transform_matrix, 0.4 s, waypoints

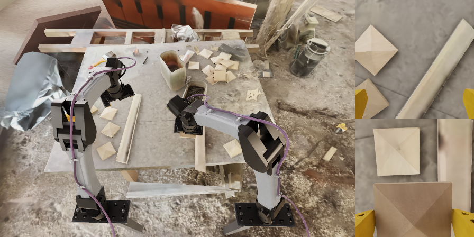R 334 -26 77, 33 1 -94, -7 -100 -4, 69. L 475 302 116, 31 13 -94, 49 -87 4, 90. Camera -121 -6 843, 56 3 -83, 2 -100 -2
right matrix: 0.940 -0.071 0.333 0.334 -0.079 -0.997 0.010 -0.026 0.331 -0.035 -0.943 0.077; gripper: 0.069
left matrix: 0.818 0.487 0.307 0.475 0.471 -0.873 0.128 0.302 0.330 0.040 -0.943 0.116; gripper: 0.090

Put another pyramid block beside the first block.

right matrix: 0.943 -0.044 0.330 0.321 -0.040 -0.999 -0.019 0.002 0.331 0.005 -0.944 0.033; gripper: 0.057
left matrix: 0.718 0.664 0.209 0.501 0.647 -0.747 0.152 0.444 0.257 0.026 -0.966 0.108; gripper: 0.091
